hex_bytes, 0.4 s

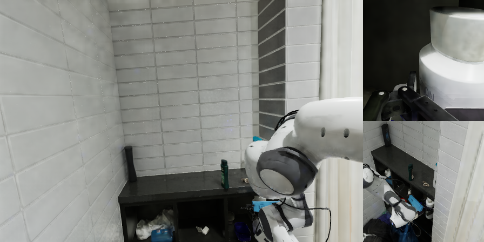R 367 597 849, 9 14 99, 100 1 -9, 83. Camera 738, -1 13 99, 100 7 0

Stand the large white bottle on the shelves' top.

8038068018008008000F7
